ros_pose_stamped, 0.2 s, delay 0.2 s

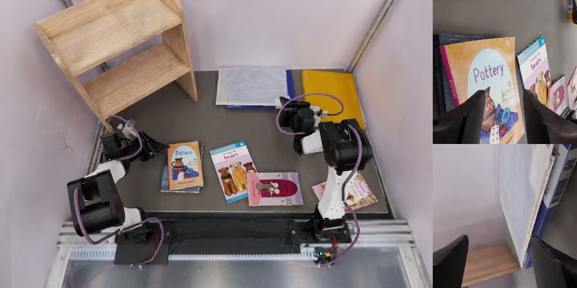R 496 -225 82, 96 4 -28, -28 1 -96, 59. L 299 251 92, 66 -64 -40, -6 -57 82, 35. Camera -166 12 954, 48 4 -87, 0 -100 -4
right_pose: {position: {x: 0.4958, y: -0.2249, z: 0.0817}, orientation: {x: -0.570, y: 0.561, z: -0.412, w: 0.437}}
right_gripper: {position: 0.0593}
left_pose: {position: {x: 0.2993, y: 0.2505, z: 0.0917}, orientation: {x: 0.824, y: 0.137, z: 0.327, w: 0.441}}
left_gripper: {position: 0.0352}

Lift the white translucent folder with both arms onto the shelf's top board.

right_pose: {position: {x: 0.4959, y: -0.2249, z: 0.0798}, orientation: {x: -0.571, y: 0.562, z: -0.411, w: 0.435}}
right_gripper: {position: 0.0600}
left_pose: {position: {x: 0.3337, y: 0.2460, z: 0.1056}, orientation: {x: 0.846, y: -0.036, z: 0.413, w: 0.335}}
left_gripper: {position: 0.0408}
